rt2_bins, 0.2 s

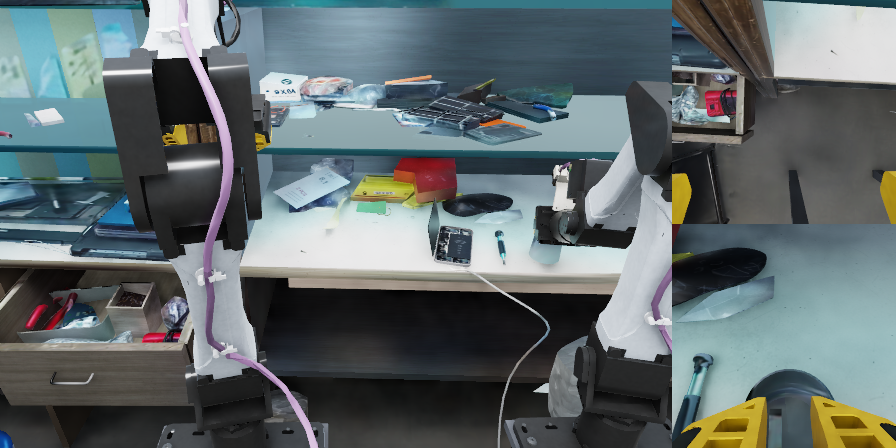R 405 -313 74, 86 -18 -48, -20 -98 0, 18. L 274 263 288, 45 -1 -89, 1 -100 1, 93. Camera -370 113 510, 88 -2 -48, -2 -100 0

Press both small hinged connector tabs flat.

0 128 128 128 128 128 128 205 128 128 128 128 128 128 0
